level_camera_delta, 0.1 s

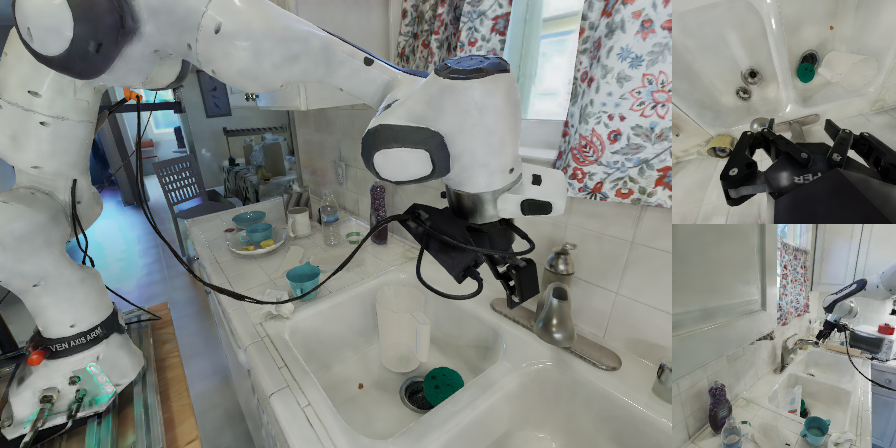R 226 315 444, 27 94 22, -30 -14 94, 88. Camera 532, -3 39 92, 100 8 0

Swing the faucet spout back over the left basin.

R527500468496481486500
